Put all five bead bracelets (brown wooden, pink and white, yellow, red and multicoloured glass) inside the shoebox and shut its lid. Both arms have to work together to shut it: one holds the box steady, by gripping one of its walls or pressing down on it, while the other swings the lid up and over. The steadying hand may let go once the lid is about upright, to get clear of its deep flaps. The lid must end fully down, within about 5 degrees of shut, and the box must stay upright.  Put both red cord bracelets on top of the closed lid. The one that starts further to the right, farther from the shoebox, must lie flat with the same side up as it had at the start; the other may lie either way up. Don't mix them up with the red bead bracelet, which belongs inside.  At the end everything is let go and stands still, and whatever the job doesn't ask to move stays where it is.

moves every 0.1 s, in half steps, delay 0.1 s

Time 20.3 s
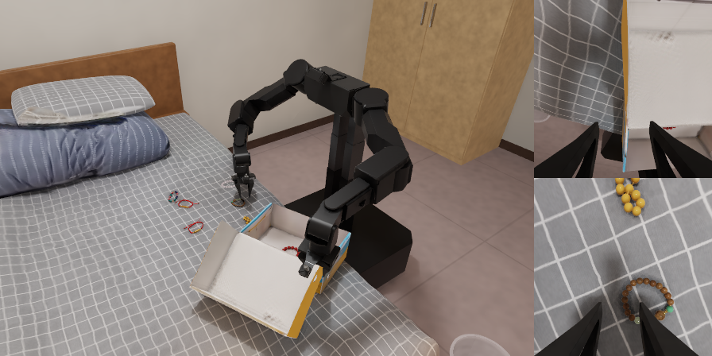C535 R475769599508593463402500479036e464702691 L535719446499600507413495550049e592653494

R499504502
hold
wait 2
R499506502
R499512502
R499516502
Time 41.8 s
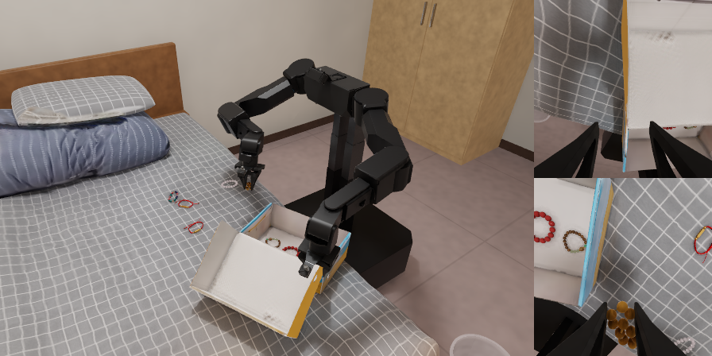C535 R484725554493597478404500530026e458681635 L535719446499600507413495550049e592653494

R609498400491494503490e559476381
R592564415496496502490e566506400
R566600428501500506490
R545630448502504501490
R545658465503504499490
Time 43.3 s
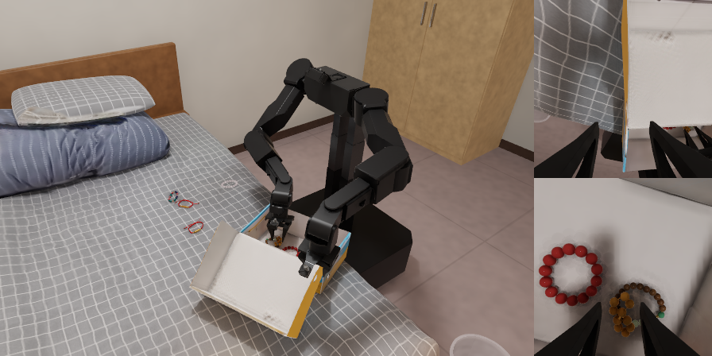C535 R510767528492595468404501527039e485702610 L535719446499600507413495550049e592653494

R516514501
R517514500
R514512500
R506508502
R500504500
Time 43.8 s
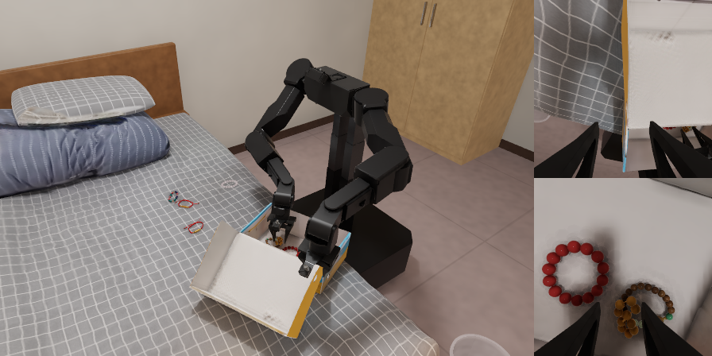C535 R512769528493595469404501527040e487703610 L535719446499600507413495550049e592653494

hold
hold
hold
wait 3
R502482501
R502462501
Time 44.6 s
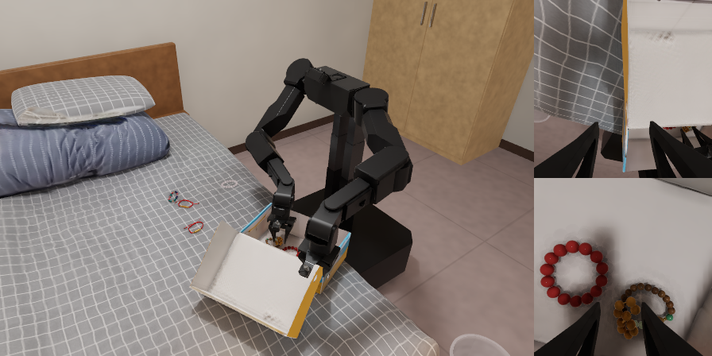C535 R511769529492595470404501527040e486702610 L535719446499600507413495550049e592653494

R498412503497500501500
R491366503493500503500
R468344522489504505500
R455354549492510502500
R447384582493514500500
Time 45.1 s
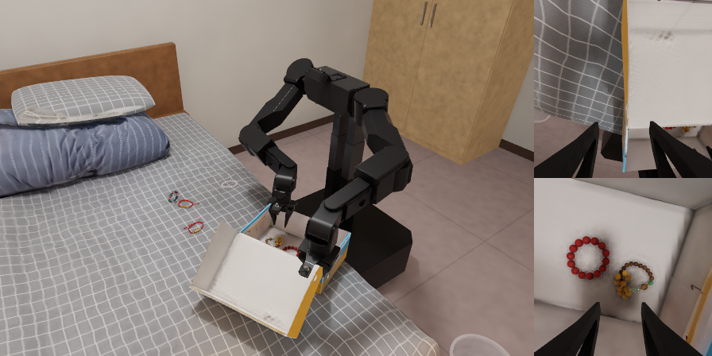C535 R511749534490596473406500533040e479694611 L535719446499600507413495550049e592653494

R440400599492516502500
R437426617494516501500
R432440621496518502500
R432460625496520502500e431448598
R432470628496522502500e438452605
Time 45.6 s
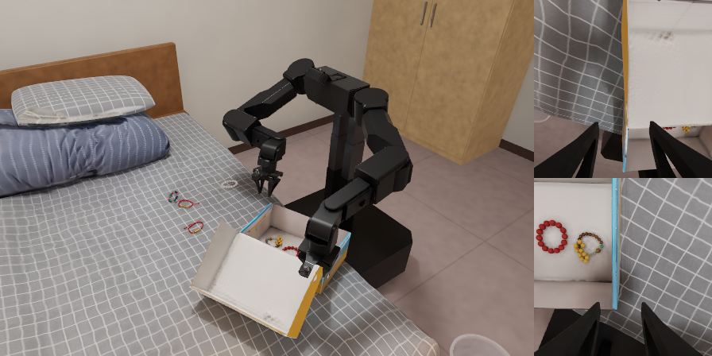C535 R495733559485595474415501552040e462685629 L535719446499600507413495550049e592653494

R431480634498522503500
R432488633498524503500
R435502635499524502500
R439514635498524499500
R443526638501526496500
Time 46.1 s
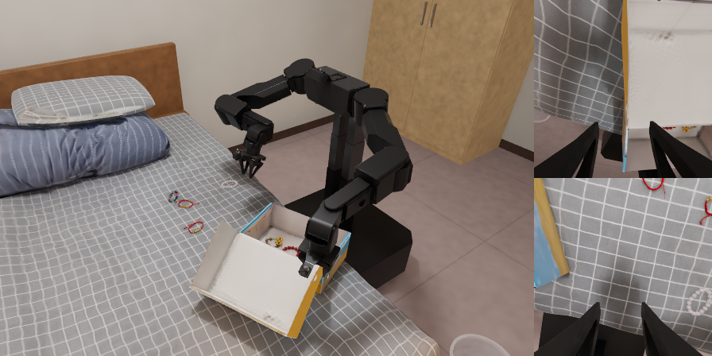C535 R477732590477595477429500570040e453681657 L535719446499600507413495550049e592653494

R438524634498528499500
R437528629498526499500
R440534631498524499500
R440546628499524497500
R441554627501524498500
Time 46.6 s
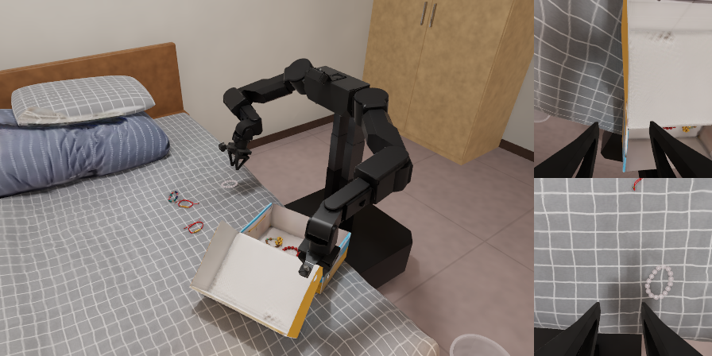C535 R462742620474595481444501583040e458688694 L535719446499600507413495550049e592653494

R438574613502522501500
R442592603504518501500
R462598571506512499500
R475594541504508501500e533540515
R486564517503506499500e522536500
